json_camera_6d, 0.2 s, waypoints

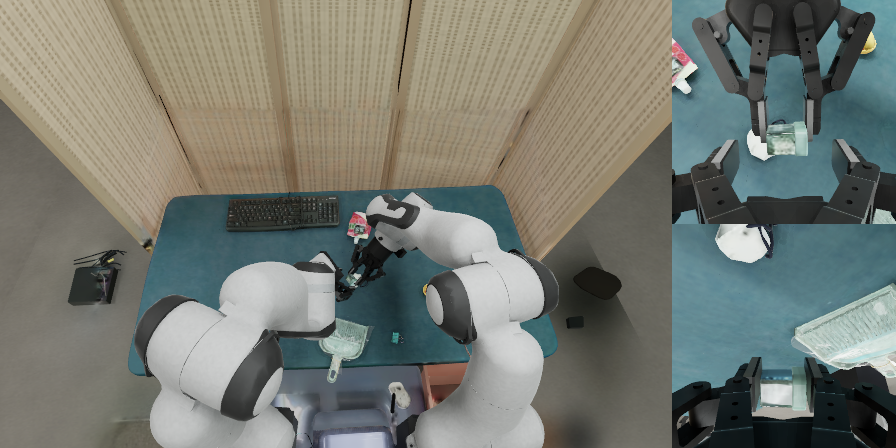R 64 169 1178, -56 73 38, 56 68 -48, 29. L 27 174 1144, 59 9 81, 55 69 -47, 65. Camera 1193, 1 -57 -82
{"right": {"position": [0.064, 0.169, 1.178], "rotation": [0.606, 0.056, 0.794, 0.560, 0.678, -0.475], "gripper": 0.029}, "left": {"position": [0.027, 0.174, 1.144], "rotation": [0.598, -0.717, -0.359, 0.547, 0.692, -0.470], "gripper": 0.065}}

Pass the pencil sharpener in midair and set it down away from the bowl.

{"right": {"position": [0.057, 0.168, 1.168], "rotation": [0.589, 0.085, 0.804, 0.546, 0.692, -0.473], "gripper": 0.000}, "left": {"position": [0.027, 0.174, 1.144], "rotation": [0.598, -0.717, -0.358, 0.548, 0.692, -0.470], "gripper": 0.065}}
